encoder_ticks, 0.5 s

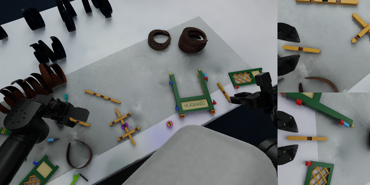R joints 39 -24 -46 -118 -12 57 41, 223 -565 49, 50 -2 -87, -3 -100 0, 30. L joints -60 47 -77 -89 -20 3 -76, 466 211 72, -2 -6 -100, -77 64 -2, 30. Camera 165 21 872, 34 -17 -93, -44 -90 0
2491,1771,1530,710,1915,2692,2512,30,1367,2587,1177,1036,1819,2078,1185,30

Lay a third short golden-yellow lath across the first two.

2491,1771,1530,710,1915,2692,2512,30,1349,2560,1158,1124,1789,1989,1201,30
